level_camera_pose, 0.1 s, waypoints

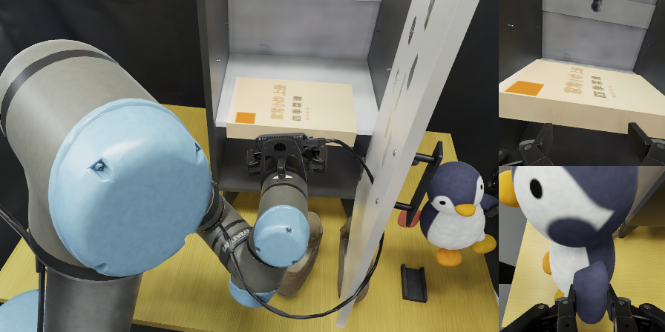R 479 643 520, -44 89 11, 7 -8 99, 35. L 83 570 617, 12 26 96, 98 -16 -8, 87. Camera 926, 1 72 69, 100 -1 0
R620661380456589511507492599035 L521642404512526596598484492087

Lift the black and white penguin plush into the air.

R616655372458591507497491600000 L522642406508525596600498492087
